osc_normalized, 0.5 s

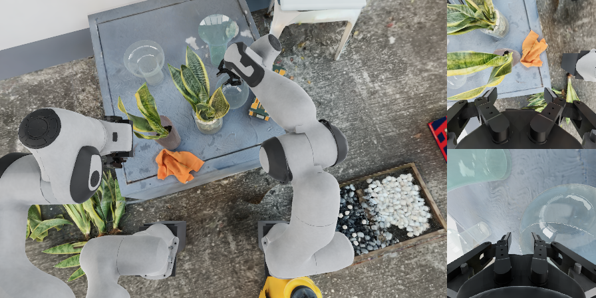R 721 -19 436, 8 58 -81, -60 -62 -50, 38. L 325 278 721, 20 2 -98, -98 -1 -20, 85. Camera 127 -37 1394, 26 2 -97, -1 -100 -2

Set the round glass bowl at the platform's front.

[0.000, -0.005, -0.005, -0.014, 0.005, 0.001, 1.00, 0.000, 0.000, 0.000, 0.000, 0.000, 0.000, -1.00]
